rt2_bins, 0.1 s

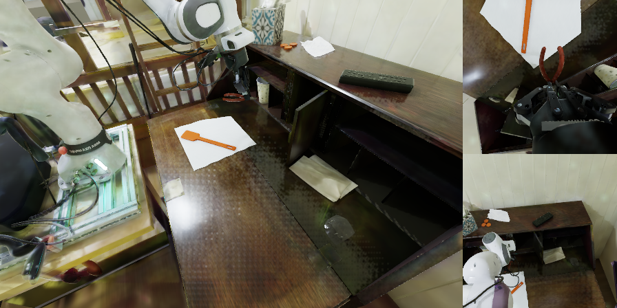R 551 -91 181, 18 -18 -97, 63 77 -3, 13. Camera 241 -650 523, 26 66 -71, 89 -44 -8

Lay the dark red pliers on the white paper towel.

0 115 134 111 128 128 123 254
